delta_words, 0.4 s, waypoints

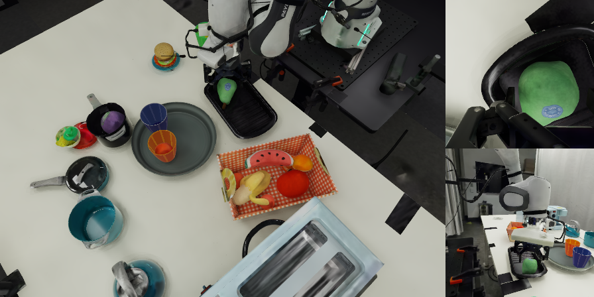R 16 769 617, 3 100 0, 100 -3 8, 80. Camera 811, 0 89 46, 100 0 0

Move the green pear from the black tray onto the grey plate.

R left 2 down 16 near 1 tipaway 0 close 1
